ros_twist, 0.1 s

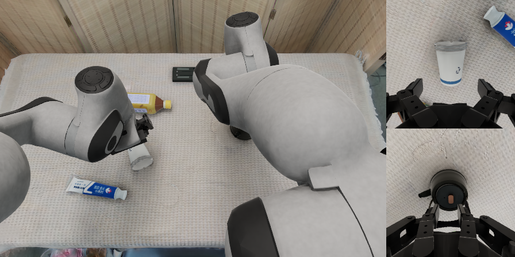R 563 -226 126, -17 -20 -97, 75 -66 0, 30. L 487 138 127, 2 2 -100, -33 94 1, 85. Camera 197 -29 856, 39 -3 -92, -7 -100 0

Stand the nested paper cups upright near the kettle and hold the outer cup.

right_twist: {linear: {x: 0.000, y: 0.000, z: 0.000}, angular: {x: 0.00, y: 0.00, z: 0.00}}
right_gripper: {position: 0.030}
left_twist: {linear: {x: 0.000, y: 0.000, z: 0.000}, angular: {x: 0.00, y: 0.00, z: 0.00}}
left_gripper: {position: 0.085}
